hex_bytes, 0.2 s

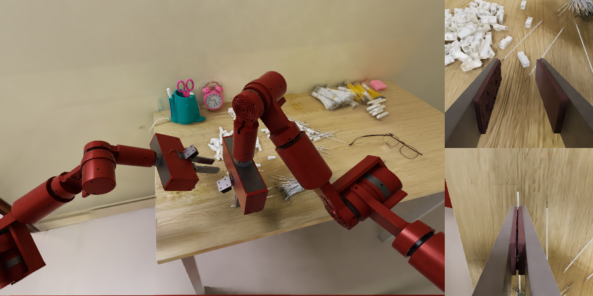R 43 499 286, 1 100 0, -27 0 96, 0. L -30 488 401, 74 57 35, 42 0 -91, 29. Base. Head 0 46. Camera 543, 0 72 70, 100 0 0

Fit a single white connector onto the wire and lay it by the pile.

6837FD7567F07FE8A0FFF82F81382785A7FC7A5B408007FD804800800
